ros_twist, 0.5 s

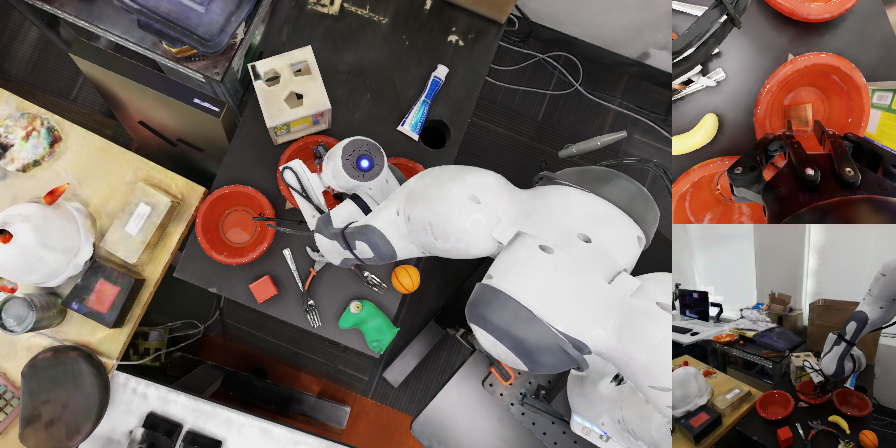R 638 23 44, 20 6 -98, 92 -36 17, 37. Camera 482 174 1144, 7 -8 -99, -75 -67 1

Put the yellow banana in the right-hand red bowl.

twist: {linear: {x: 0.001, y: 0.000, z: 0.001}, angular: {x: 0.00, y: 0.00, z: 0.00}}
gripper: {position: 0.045}
